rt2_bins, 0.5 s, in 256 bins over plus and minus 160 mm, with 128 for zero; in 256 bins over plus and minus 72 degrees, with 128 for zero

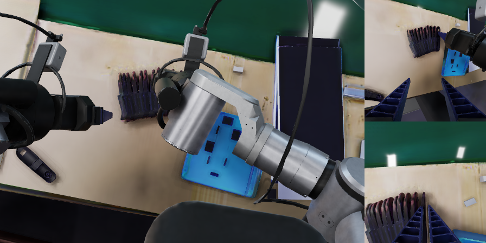R 423 72 31, 45 16 -88, 1 -98 -18, 11. L 302 206 178, 30 -40 -87, 1 -91 42, 60. Camera 125 22 1117, 20 3 -98, 16 -99 0

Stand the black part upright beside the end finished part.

0 128 128 131 128 128 128 224 128 128 128 128 128 128 107
